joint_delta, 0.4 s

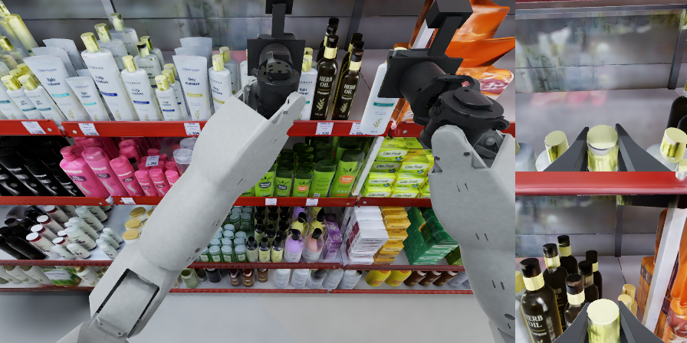R joints -28 -26 18 127 -51 -48 -48, 628 -179 848, 100 -1 -1, -1 -100 -1, 21. L joints 41 14 -33 -109 42 42 -50, 715 43 843, 100 0 0, 0 -100 -2, 21. Torso joints -345. Base. Camera 157 62 1042, 68 2 -73, 2 -100 -1

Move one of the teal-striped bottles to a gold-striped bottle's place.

R500500500500500500500489 L478487513504462497528488 B500500500
